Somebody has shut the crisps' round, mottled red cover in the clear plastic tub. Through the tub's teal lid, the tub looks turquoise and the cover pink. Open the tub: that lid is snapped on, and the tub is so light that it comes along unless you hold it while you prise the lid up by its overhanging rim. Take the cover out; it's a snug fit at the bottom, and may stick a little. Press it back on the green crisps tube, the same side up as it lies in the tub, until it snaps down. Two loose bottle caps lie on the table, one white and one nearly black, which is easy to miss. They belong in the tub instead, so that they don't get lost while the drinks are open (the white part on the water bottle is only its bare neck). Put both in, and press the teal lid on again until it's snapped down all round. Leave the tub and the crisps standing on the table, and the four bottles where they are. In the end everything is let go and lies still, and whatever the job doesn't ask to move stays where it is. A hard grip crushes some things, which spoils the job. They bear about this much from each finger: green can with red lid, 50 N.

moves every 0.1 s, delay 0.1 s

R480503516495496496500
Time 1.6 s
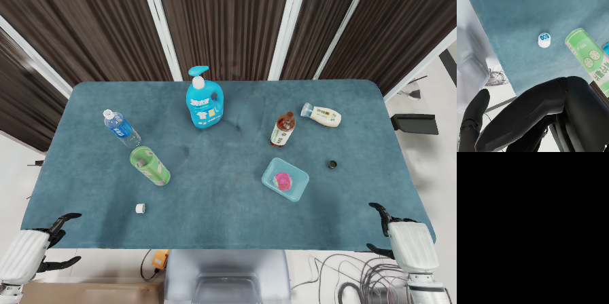C565 R599652266449576540500454589105e617576195 L400648256565570530502459591103e370574188

R460506533490493492500
R446503542488490493493
R447504540487491494493
R447505540487491493495
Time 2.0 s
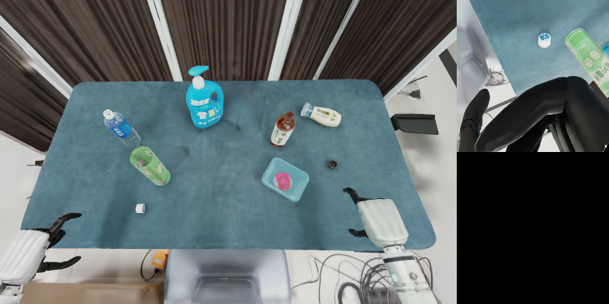C565 R582655280457588522485470594101e614571208 L400648256565570530502459591103e370574188

R446505540487491493500
R446505540487490493500
R447505540487490493500
R448504540488491492495
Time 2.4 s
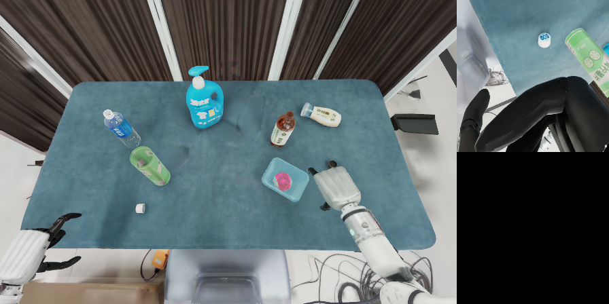C565 R562658296468595499470491595099e603565229 L400648256565570530502459591103e370574188

R449504541488491492495
R453509535489492493500
R462514529490493493500
R478526516494496496500
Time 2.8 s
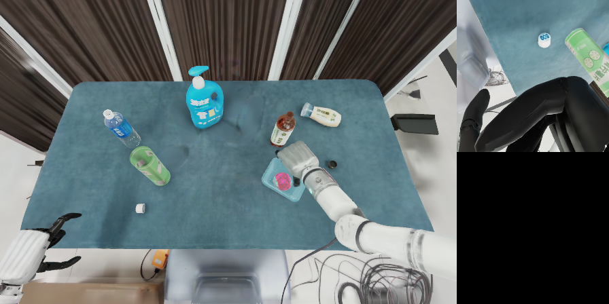C565 R544662310480596481459509591093e586560245 L400648256565570530502459591103e370574188

R490532507
R499524499
R500509500
R501500502
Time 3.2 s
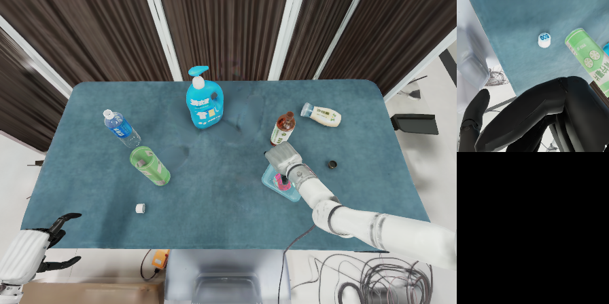C565 R541670312481596480458511590093e580566249 L400648256565570530502459591103e370574188

hold
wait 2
R501508499
R501515498499500500500
R501517498
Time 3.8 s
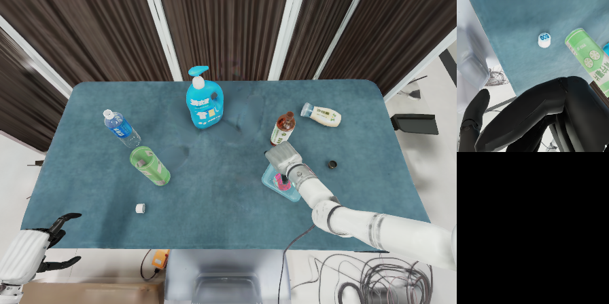C565 R541673312481596479458511590093e580568249 L400648256565570530502459591103e370574188

R500515499
R501509499
R500504500
R500502495500509500500
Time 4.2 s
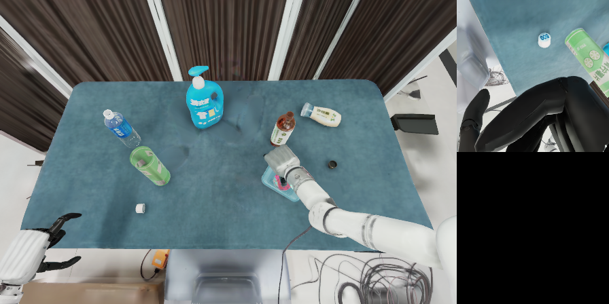C565 R541676312481596479458511590093e578571250 L400648256565570530502459591103e370574188

R501502489500519500500
R498503484499522500500
R498503484499522500500
R498503484499522500500
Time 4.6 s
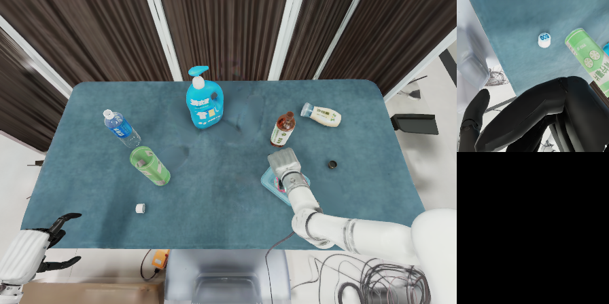C565 R542676308475596487487510599093e570572252 L400648256565570530502459591103e370574188

R497502485499522500500
R497500487499522500500
R497499489500523500500
R498499489500523500500
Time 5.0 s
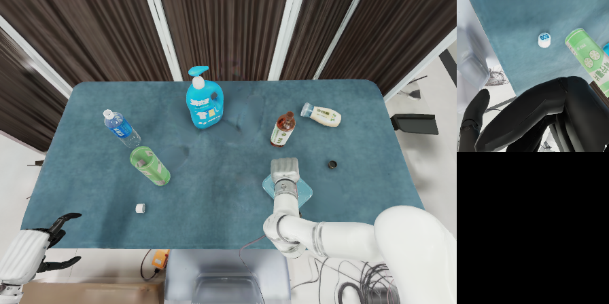C565 R542676302472596494519512597093e560576254 L400648256565570530502459591103e370574188

R498500489500522500500
R498500489500523500500
R498500489500523500500
R498500488500523500500
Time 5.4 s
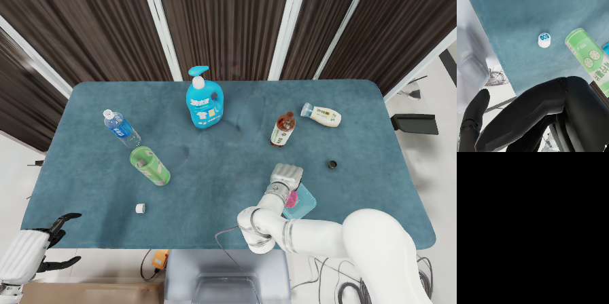C565 R542676298472596503550512586093e551581253 L400648256565570530502459591103e370574188

R499500488500523500500
R498500488500523500500
R498500489500523500500
R498500488500523500500
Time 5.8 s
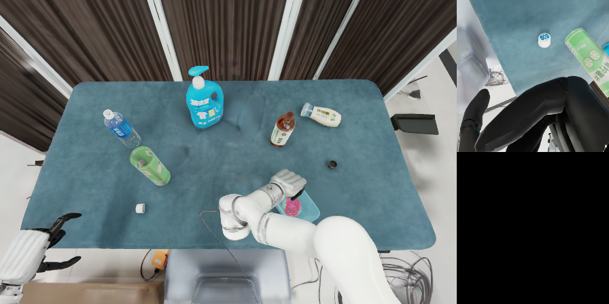C565 R542676293474596512575512565093e542585251 L400648256565570530502459591103e370574188

R499500488500523500500
R499500492500514500500
R499500497500504500500
R499482499
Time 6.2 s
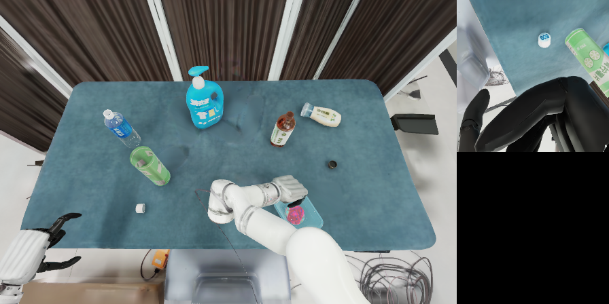C565 R542676290478596517586511549093e535587249 L400648256565570530502459591103e370574188

R499465500
R501473502
R500491500
R498500498
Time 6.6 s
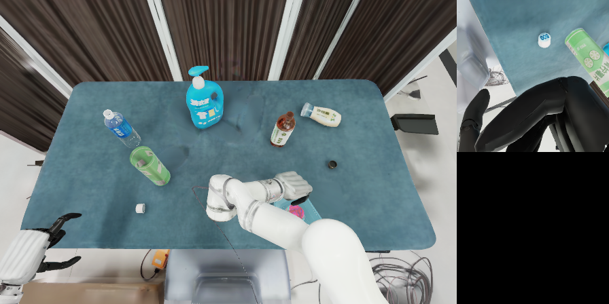C565 R542668290478596517586511549093e539582251 L400648256565570530502459591103e370574188

hold
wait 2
R510501499502488501500
R511501499502486502500
R520501495502478502500
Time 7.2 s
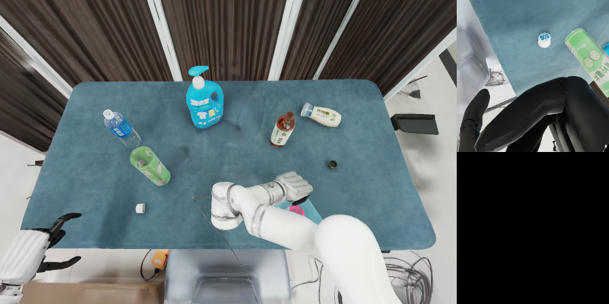C565 R545668290475595516581512558093e547580252 L400648256565570530502459591103e370574188

R523501497505469504495
R531503492504465503495
R530502492504464503500
R530503492504465503500
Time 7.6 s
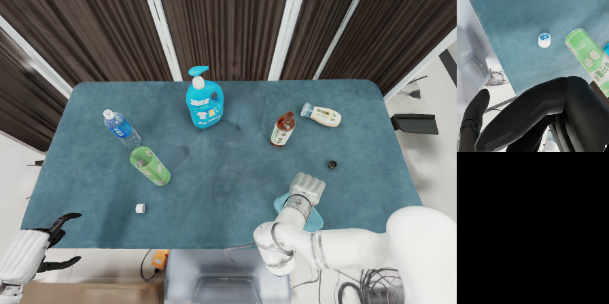C565 R554668289463592509545509589088e571574250 L400648256565570530502459591103e370574188

R530503491504465504500
R531504491504465503500
R533504490504466502495
R532504491504466502495
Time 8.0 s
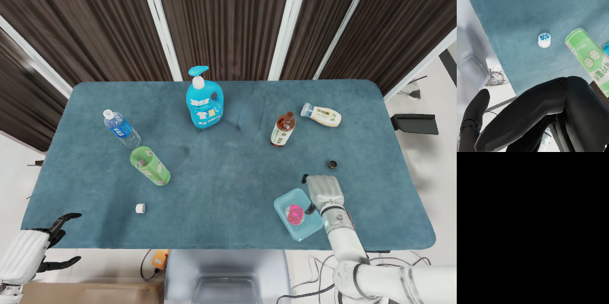C565 R564669288454589496497503600085e594567239 L400648256565570530502459591103e370574188

R525504493502479500500
R523504495502479499500
R514504496502484500500
R524505498504480497500
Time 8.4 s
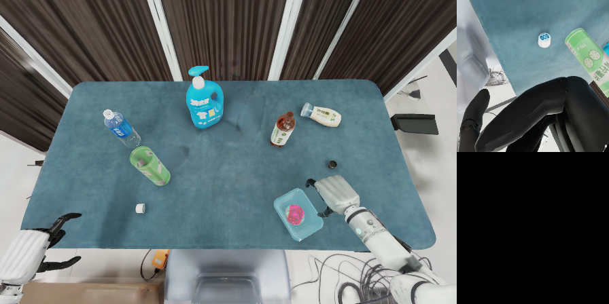C565 R572670286455588486468498595083e605565228 L400648256565570530502459591103e370574188

R513504497502484500500
R515518495502489496500
R505528495501493500500
R502526495500496500500
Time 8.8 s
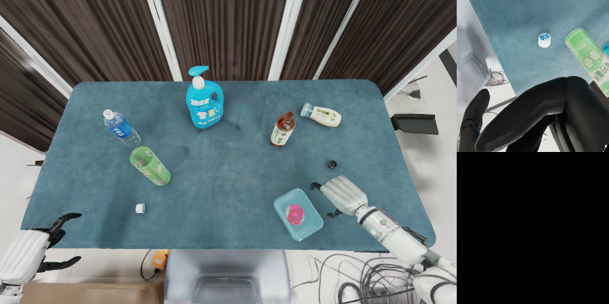C565 R575675285456588481453495588083e607569226 L400648256565570530502459591103e370574188

R500517497
R491507495500504500500
R485503491500509500500
R475500486499516502500
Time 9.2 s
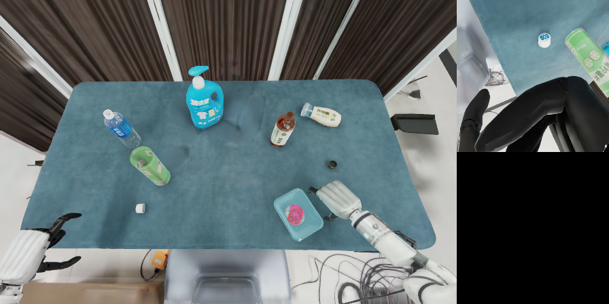C565 R573679283457589484456495590083e607576225 L400648256565570530502459591103e370574188

R472500485499522502500
R466500485498526504500
R463500487499527505500
R463499491499527504500
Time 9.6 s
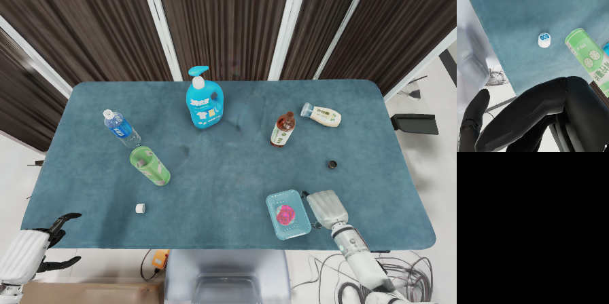C565 R563679278455589499488495599083e605586223 L400648256565570530502459591103e370574188

R463500494499527503500
R464499498500524503500
R468499499501521502500
R486498499500512501500
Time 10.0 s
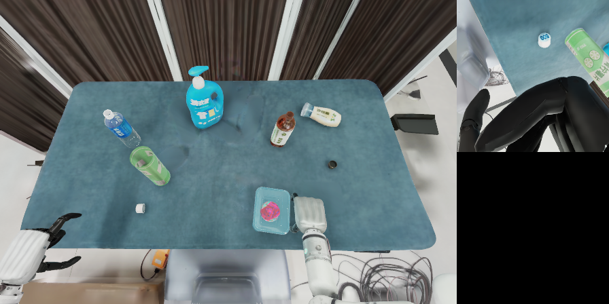C565 R550679276456588514522495597083e594603226 L400648256565570530502459591103e370574188

R501497498500504501500
R508479495
R504463491
R500473495
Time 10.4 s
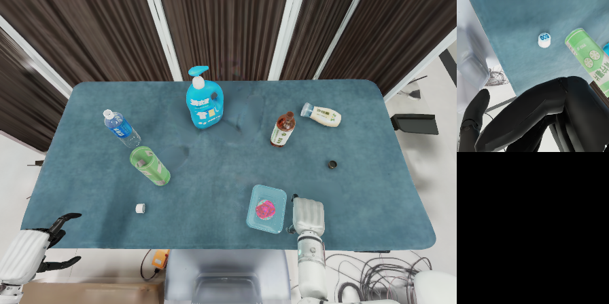C565 R551672274456588515526496597083e591606226 L400648256565570530502459591103e370574188

R499491499
hold
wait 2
R487488509505488493500 L521517503492494489490
R475477518510477486500 L542533506483489478490
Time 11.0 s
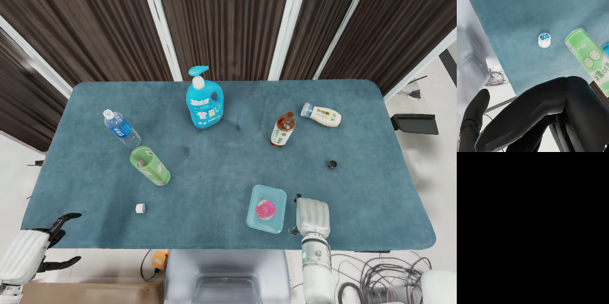C565 R550668275458590515520493598083e590603229 L402650256567568530497462593100e371577189

R468471523513473484500 L553541507479488473486
R469472522512473484500 L550541508480487474491
R470474521512473484507 L553538506480486473487
R471475519513473484507 L557533505479486473491
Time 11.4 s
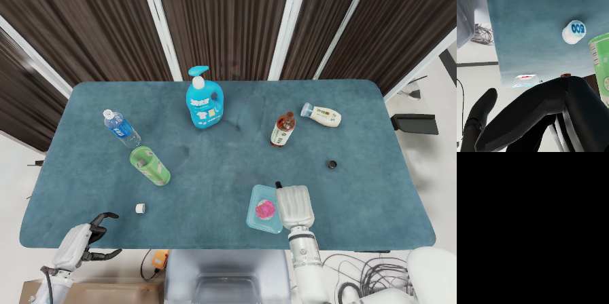C565 R537656284473594518478475594083e586596238 L424666259584546528470496595079e374589193

R475482513513473483505 L559525505478486474487
R479487508512473483500 L561519504478486475491
R484497499513475481506 L559512502475486479490
R487502494515477480506 L556508501471487482494
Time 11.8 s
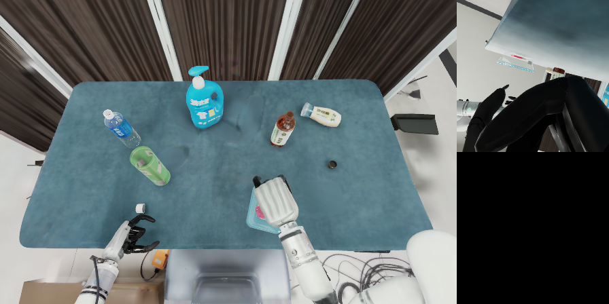C565 R528650287488595530439469573084e583589244 L448675261590526534458538582061e381601203

R490513482516481478507 L557501501471487482491
R492518475518483477506 L559499499470487483493
R496530464518485478508 L563496497470487483490
R501536459518485478507 L564493498470487483493
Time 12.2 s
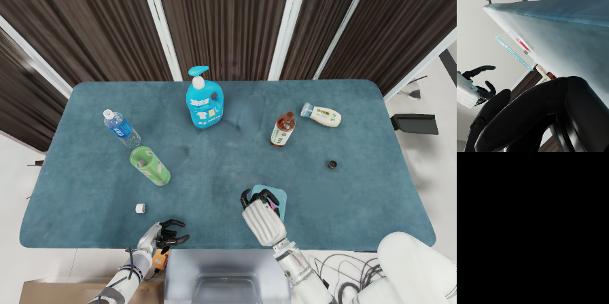C565 R525656279508584553415478547089e578599241 L472675262589519542460577550046e393605221

R502541453518485477508 L564492497470488483490
R502540453519485477507 L564492497470488483494
R502540459516486481507 L559496498474489485493
R502538467514488484506e505529458 L554500501479491487500
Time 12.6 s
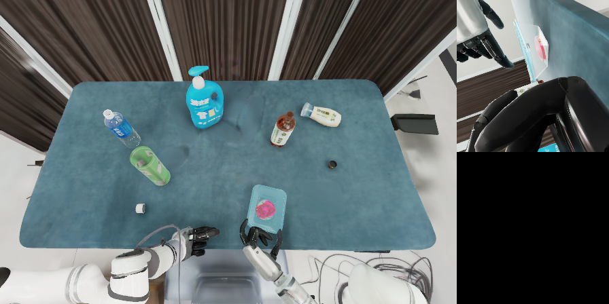C565 R527672261518563575403498525095e575615228 L496673262585517551475596509033e408606232

R502536485508493490505e506521463 L542509506489496493500
R502536499502498497500 L533516511497499497500
R502519504 L517511507
R500506501 L506502502e506497504
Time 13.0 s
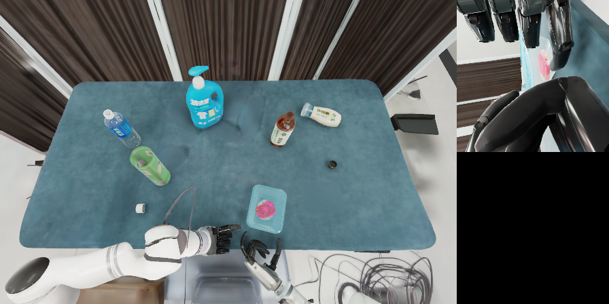C565 R528684258519556581402504520096e575623217 L509677265584517552481598498031e419609235

hold
hold
hold
hold
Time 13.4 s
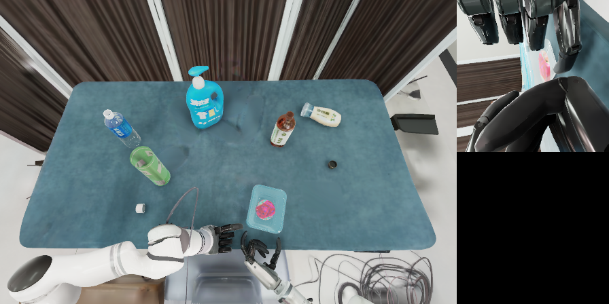C565 R528685258518556581402504520096e575624215 L509677265584517552481598499031e420608236

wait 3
R500502501
R499504503
R499504503
R500504502
R501505502e506501493
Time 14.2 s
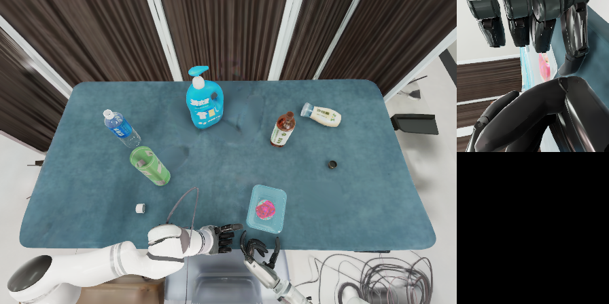C565 R527686259518556581402504519096e574624214 L509677265584517552481598499031e420608236

R501505501e507501492
R502504502
R502504503
R500500500
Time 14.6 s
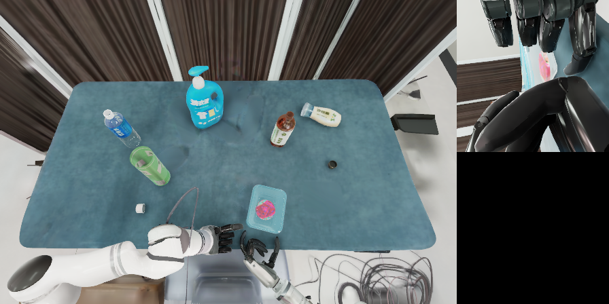C565 R527688259518556581402503519096e575625212 L509677265584517552481598499031e420608236

R500500500
hold
hold
hold
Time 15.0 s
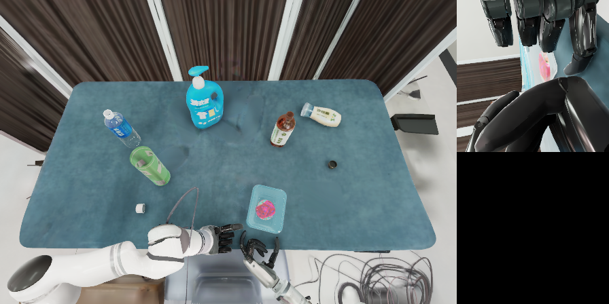C565 R527688259518556581402504520096e575625212 L509677265584517552481598499031e420608236

R502500506
R504499511
R506499516500500500496
R506499519
R506499520
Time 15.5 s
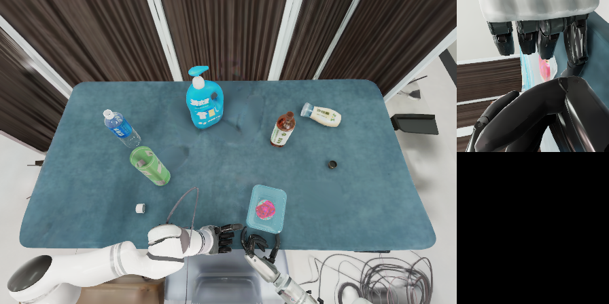C565 R528688264517557580402503519096e576624214 L509677265584517552481598499031e420608236

R506498521e506496504
R504499513501501499491e506497501
R504499506501501499491
hold
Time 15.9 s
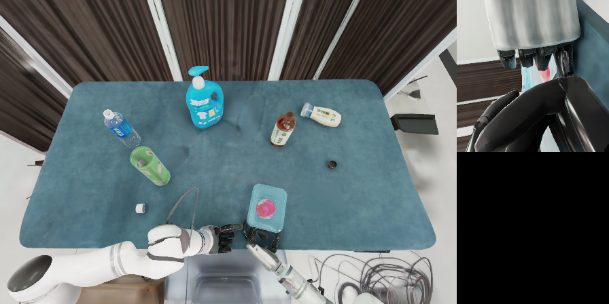C565 R530688269518556581402504520089e577623215 L509677265584517552481598499031e420608236

hold
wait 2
R500499500500500500495
R500499500500500500495
hold
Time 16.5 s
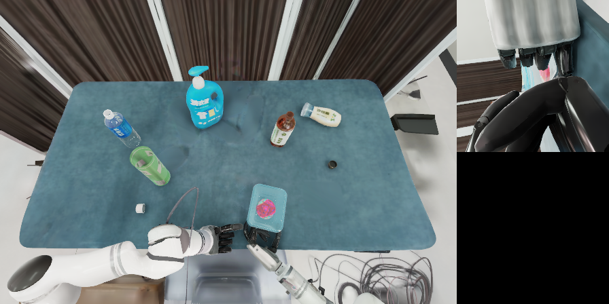C565 R530688269518556581402504520084e577623215 L509677265584517552481598499031e420608236

hold
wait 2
R500500500500500500494
R500500500500500500494
hold
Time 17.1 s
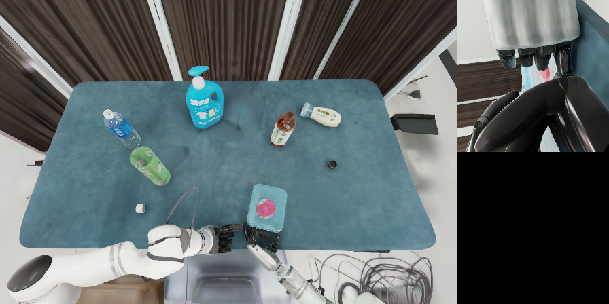C565 R530687269518556581402504520078e577623216 L509677265584517552481598499030e420608236

hold
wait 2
R500500500500500500495
R500500500500500500495
hold
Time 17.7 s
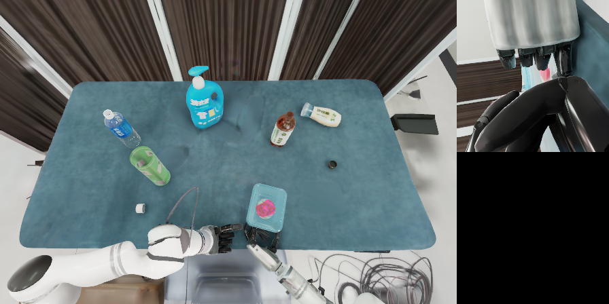C565 R530687269518556581402504520075e577623216 L509677265584517552481598499030e420608236

hold
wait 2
R500500500500500500481
R500500500500500500481
R500500500500500500482
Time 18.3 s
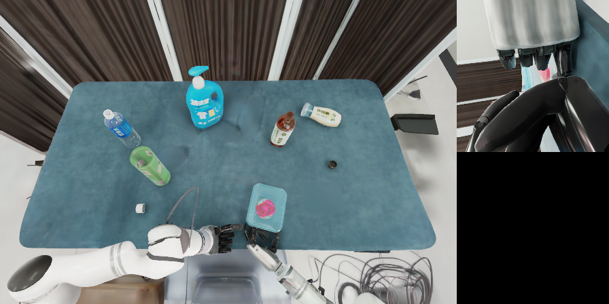C565 R530687269518556581402504520075e577623216 L509677265584517552481598499030e420608236

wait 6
L507500505
L514500510
L520498511500501500500
L520498511e521489510
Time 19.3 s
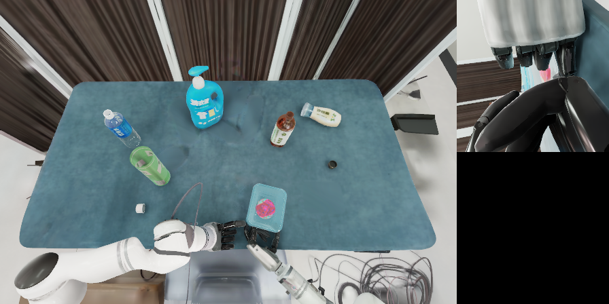C565 R530687269518556581402504520075e577623216 L513678269584518552480598499030e424606238

L512493506e511488509
L504489501
L500490499
L501489499
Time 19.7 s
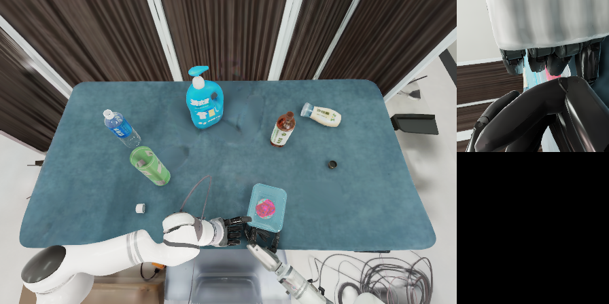C565 R530687269518556581402504519075e577623216 L516675271584518552480598499030e428603240

L503492501499501500488
L506496502499501499488
L507498503500500499487
L507499502500500500492e507493504
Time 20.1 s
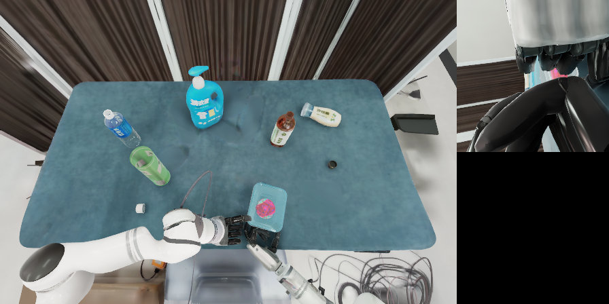C565 R530687269518556581402504520075e577623216 L517673272584518551480598498010e428602241

L505499501500500500492e505493504
L502500500
hold
hold
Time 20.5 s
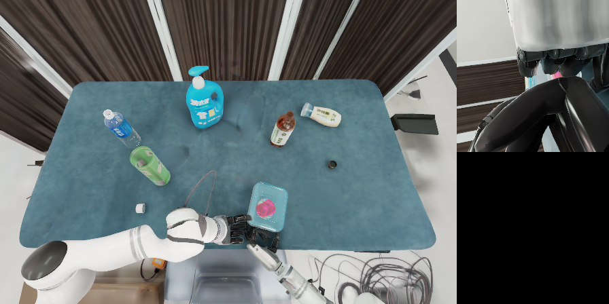C565 R530687269519556581402504520075e577623216 L518673272584518551480598498007e428601242

hold
L500496500500500496498
L500493499501500492498
L499491499501499490498
L498492500501499491498
L497492501501499491498
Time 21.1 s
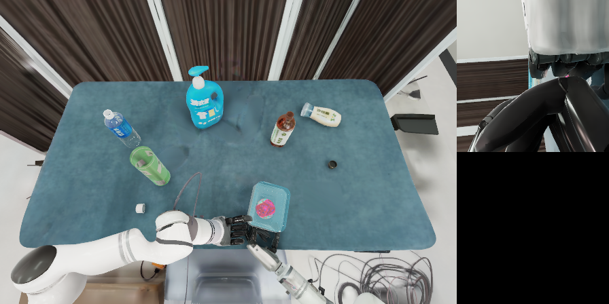C565 R530687269518556581402504519075e577623216 L518670271585507552492600499007e423603239

L498492500501500491498
L498495500500500495498
L499498500
hold
